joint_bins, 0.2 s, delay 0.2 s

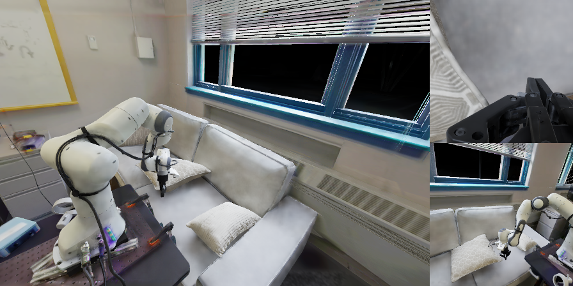R joints 24 68 12 -103 -30 152 -106, 374 310 110, -20 -16 -97, -25 -94 21, 0. Camera -9 -603 998, 62 65 -44, 73 -68 4

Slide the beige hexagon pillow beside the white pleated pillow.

119 115 139 119 143 131 144 122
